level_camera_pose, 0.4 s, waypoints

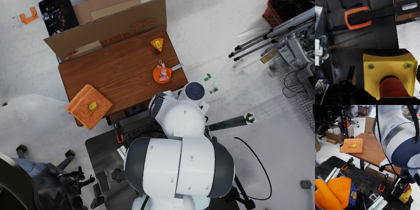R 128 1122 178, 0 100 -3, -17 2 99, 87. Camera 1154, 0 99 17, 100 0 0
R532781294500600497483502599087

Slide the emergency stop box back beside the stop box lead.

R534782295500600499482501598086
